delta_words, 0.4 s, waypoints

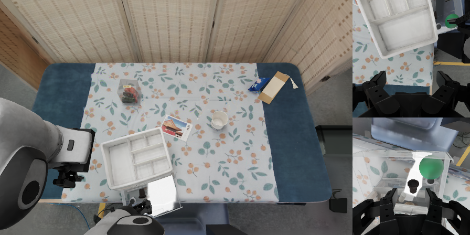R -137 699 -28, 9 96 28, -96 16 -25, 48. L -273 546 93, -3 100 0, -1 0 -100, 85. Camera 864, -1 92 38, 100 1 0

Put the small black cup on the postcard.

R left 1 down 58 away 23 tipnear 2 cw 2 tipleft 2 close 6
